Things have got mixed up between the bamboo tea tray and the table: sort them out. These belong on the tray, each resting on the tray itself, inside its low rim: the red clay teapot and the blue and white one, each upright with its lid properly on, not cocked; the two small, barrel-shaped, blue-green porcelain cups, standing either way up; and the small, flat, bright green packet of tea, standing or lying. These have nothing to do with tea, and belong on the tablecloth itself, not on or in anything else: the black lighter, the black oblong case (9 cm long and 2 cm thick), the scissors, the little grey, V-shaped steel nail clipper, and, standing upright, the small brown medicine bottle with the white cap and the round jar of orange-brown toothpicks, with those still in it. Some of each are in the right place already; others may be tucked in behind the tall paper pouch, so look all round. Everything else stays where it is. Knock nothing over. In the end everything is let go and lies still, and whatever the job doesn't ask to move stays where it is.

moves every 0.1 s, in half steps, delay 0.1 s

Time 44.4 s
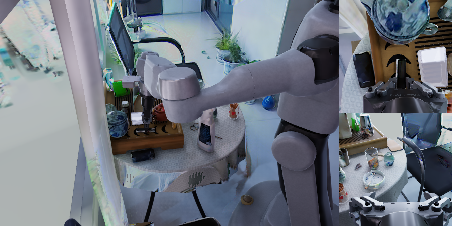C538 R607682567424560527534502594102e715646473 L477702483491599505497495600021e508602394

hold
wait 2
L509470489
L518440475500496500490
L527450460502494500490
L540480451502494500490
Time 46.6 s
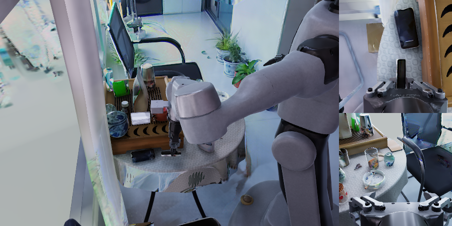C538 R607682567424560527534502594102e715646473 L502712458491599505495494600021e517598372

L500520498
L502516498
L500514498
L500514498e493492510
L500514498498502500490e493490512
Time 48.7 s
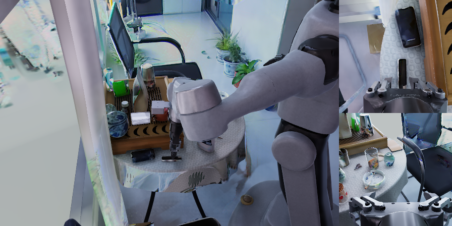C538 R607682567424560527534502594102e715646473 L504707457491599505503495600038e516595373

L520434552500536500500
L522454564500536500500
L515472547500524500500
L513478549500520502500
L516478559500526502500e479506547
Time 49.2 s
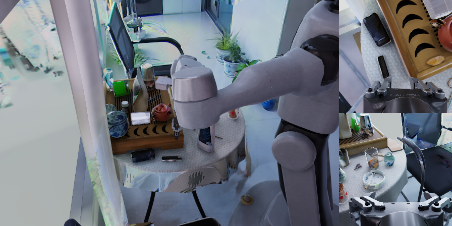C538 R607682567424560527534502594102e715646473 L509696470493600507532496595038e512592380

L518478561500526500500e481506545
L518486555500524500500
L522488562500526500500
L522488560500524500500
L522488562500524502512
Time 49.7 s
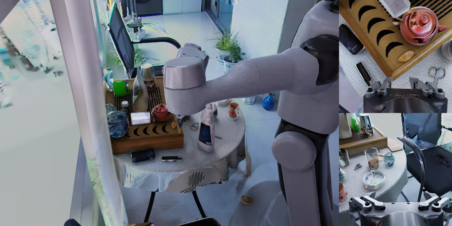C538 R607682567424560527534502594102e715646473 L514693484495600508551496586038e508592392

L528492564500528502512
L528494558502526502509
L530500556502524502514
L538504557502526504513
L540506553502524502509
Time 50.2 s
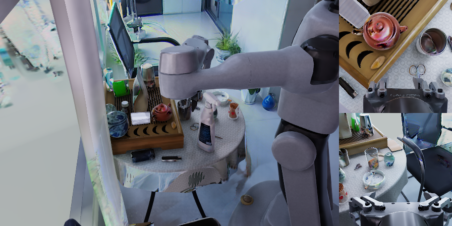C538 R607682567424560527534502594102e715646473 L523693499494599509571498570060e505592409

L545508549500524502514e496494562
L547512551500526502512e497492570
L549512550500526502509
L547512543500524502509
L551510542498524500507
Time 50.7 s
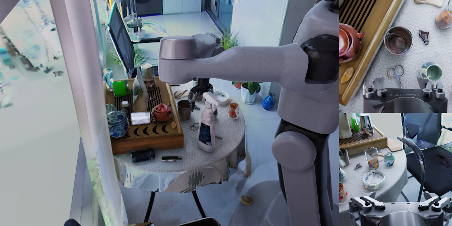C538 R607682567424560527534502594102e715646473 L533695510495599511584499554074e505592423

L548510535498522500505
L536506531500516500500
L531506522498514500500e507482543
L525504518498512500500e507474541
L517500513498512502500
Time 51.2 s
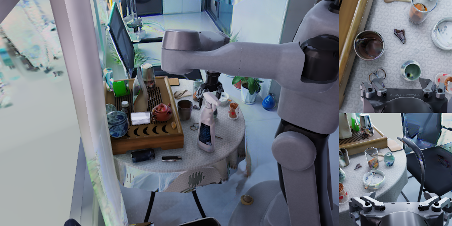C538 R607682567424560527534502594102e715646473 L543697517497599510591499541079e506592434

L513502511498510502500
L513500511500508500500
L509500509500506500500
L509500509500506500500e506474523
L511500509500506500500e508470527
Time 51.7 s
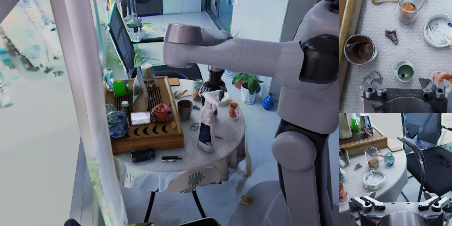C538 R607682567424560527534502594102e715646473 L547698519498600509594499534079e507590439

L505500508500506502500
L506502504
L504500502
Le503488508
Le503488508
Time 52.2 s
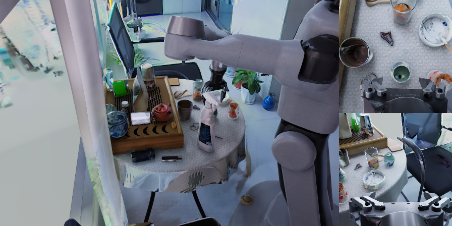C538 R607682567424560527534502594102e715646473 L548698520497600509595500531079e508587442

hold
hold
hold
L502522504
L503544508
L504536502
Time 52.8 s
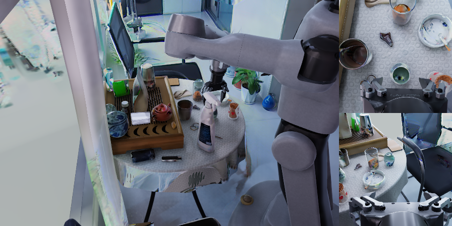C538 R607682567424560527534502594102e715646473 L548702521497600509595500531079e509587444

L500530502e507504519
L498534506e507504519
L494536502
L496522500
L498518500
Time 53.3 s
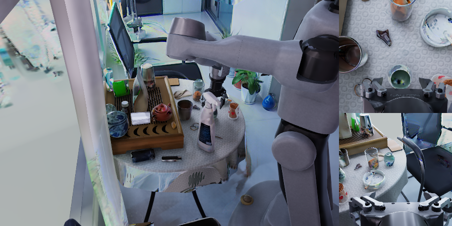C538 R607682567424560527534502594102e715646473 L548709522497600509595500532079e510591447

L500518502
L500520500
L500518502e505498514
L498516502e505496514
L496512502
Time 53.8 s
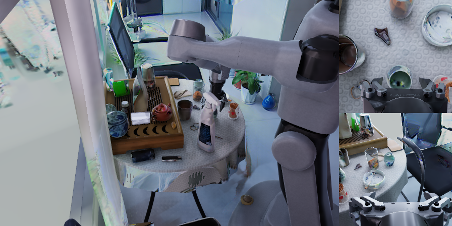C538 R607682567424560527534502594102e715646473 L548713522497600509595500532079e510592448

L496512502
L500512500
L500508498498500502460
L498504500500500502460
L500502500500500500466
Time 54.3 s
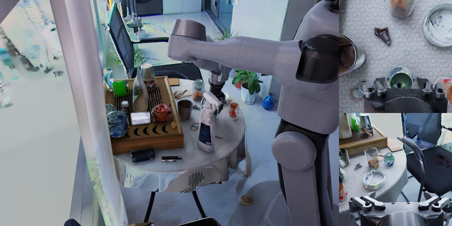C538 R607682567424560527534502594102e715646473 L548715523496600509595501532055e511592449

L498502498500500500481
L500502498500500500481
L500502498500500500481
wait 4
L493472491500508500490
L485440483500516500490
L466436476500518500490
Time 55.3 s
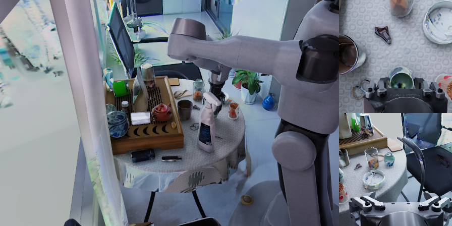C538 R607682567424560527534502594102e715646473 L546710520497600508596501527055e510589446

L460452467502518500490e493430459
L455462461500514500490e497426462
L453464457500512502490
L449470456500510500490
L453472455500508500490e512424469
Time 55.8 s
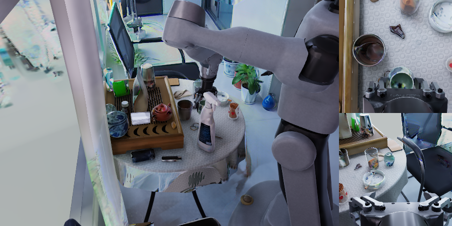C538 R607682567424560527534502594102e715646473 L534700509499600509599500513055e509572434

L447470458500508502490e518418477
L447474454500510502490
L445476456500508502490
L447478456500508500490e518446473
L443476460500510500490e520448477
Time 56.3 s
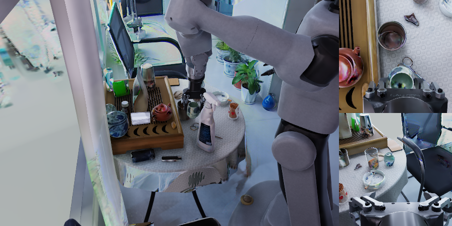C538 R607682567424560527534502594102e715646473 L522694499500600510600499506055e511559426

L439478460500508502490
L436484463500510502490
L434486465500512502490e513470485
L432488467500510502490e520462499
L426492471500514504490
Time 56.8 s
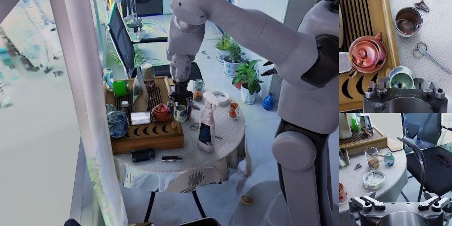C538 R607682567424560527534502594102e715646473 L508691489501600509600500495055e514551421

L426498473500516502490
L425498479502516502490e511484517
L423500485502514502490e512484533
L425500487500512504490
L432502491500510502490
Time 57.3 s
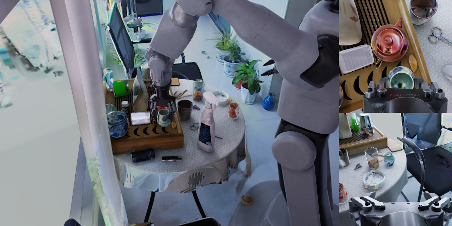C538 R607682567424560527534502594102e715646473 L491692483502600509598500481055e516548424

L450504495500508502490
L464510499e498508522
L478516504502504500490e498508524
L484520503
L484516503
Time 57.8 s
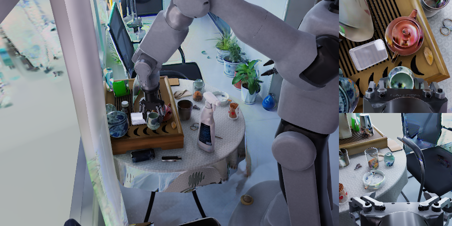C538 R607682567424560527534502594102e715646473 L483696482503600509597500476055e515551428

L488510505
L490508505
L490508505500502502490
L492508505
L492508505
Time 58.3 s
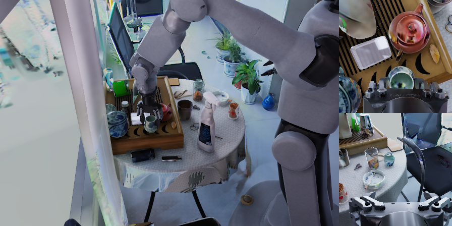C538 R607682567424560527534502594102e715646473 L481699482502600509597500475055e514554429

L492504505
L494500506500502500517
L498500506500502500517
L498500504502500502515
L498498504502500502505
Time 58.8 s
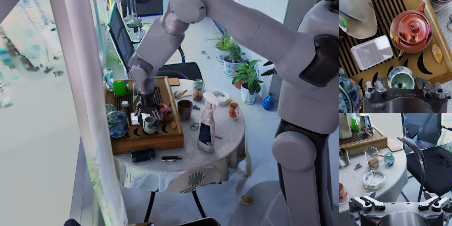C538 R607682567424560527534502594102e715646473 L480700482502600509597500475070e514555430

L500498504
L498496506
L498498504
L500498504
hold
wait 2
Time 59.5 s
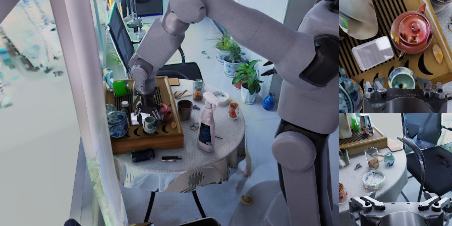C538 R607682567424560527534502594102e715646473 L480699482502600509597501475070e514553429

hold
L496464498500506500500
L492426495500512500500
L461416507500524502500
L445432514498534502500
L428448523498530506500
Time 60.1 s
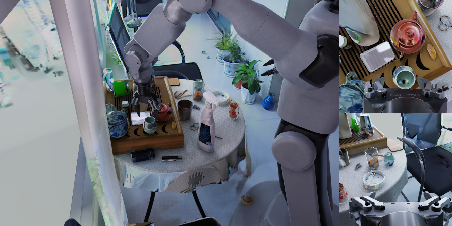C538 R607682567424560527534502594102e715646473 L476685484504600509591500458070e517549430

L426460529498526506500
L436472530498524504500e490528525
L439474538498528506500e488532527
L441472548498532506500
L462484533498522504500
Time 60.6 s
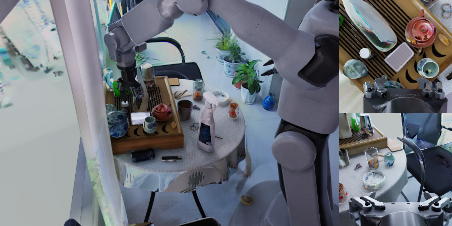C538 R607682567424560527534502594102e715646473 L461677493502600505576502436070e516554437

L467490536498522506495
L469494542498532506495
L472502558500538504489e490552535
L472508554502536502492e486560529
L484508535502520500495
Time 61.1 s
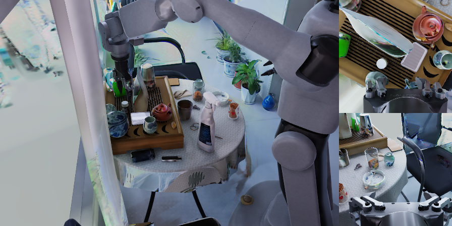C538 R607682567424560527534502594102e715646473 L455677504501600505555503416061e515562446

L486510527502516498494
L488514527502520496494
L488520527502518498500
L486510523502514500500
L491510515502512498500e494536504
